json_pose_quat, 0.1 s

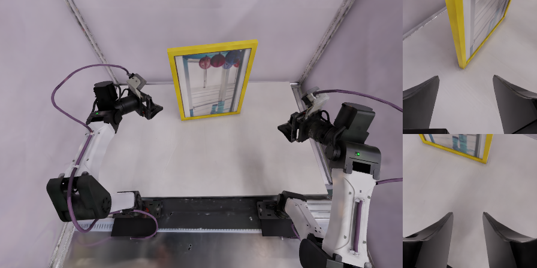R 229 -262 329, 78 45 -43, 50 -87 0, 41. L 378 223 275, 67 -68 -31, -71 -71 1, 75. Camera -120 10 856, 51 3 -86, 1 -100 -3
{"right": {"position": [0.229, -0.262, 0.329], "rotation": [0.140, -0.816, -0.217, -0.517], "gripper": 0.041}, "left": {"position": [0.378, 0.223, 0.275], "rotation": [0.229, 0.747, -0.308, 0.543], "gripper": 0.075}}

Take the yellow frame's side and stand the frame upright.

{"right": {"gripper": 0.040}, "left": {"position": [0.376, 0.237, 0.270], "rotation": [0.197, 0.767, -0.277, 0.544], "gripper": 0.076}}
